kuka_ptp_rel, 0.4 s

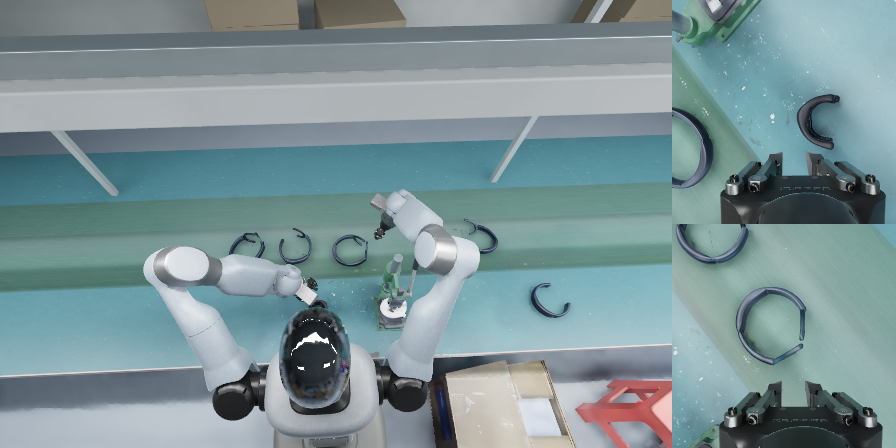R joints -99 -73 37 86 108 -26 -37, 567 -235 241, 18 13 -98, 78 -62 6, 25. L joints 105 69 -64 -126 -49 19 18, 369 36 147, 22 -23 -95, -71 62 -32, 26. Camera -99 -34 1360, 55 -2 -84, -4 -100 0

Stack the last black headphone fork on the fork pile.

END
